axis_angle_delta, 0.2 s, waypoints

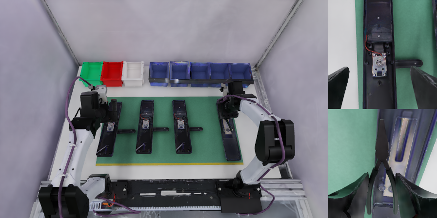R 354 -281 53, 32 6 -94, 10 -99 -2, 38. L 308 305 173, 70 0 -72, 0 -100 1, 84. Camera -104 50 972, 48 -1 -88, -1 -100 1

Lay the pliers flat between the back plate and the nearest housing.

right position: -0.3 4.9 0.8; rotation: -0.08 -0.59 -0.81 7.9; gripper: 0.0
left position: 0.0 0.0 0.0
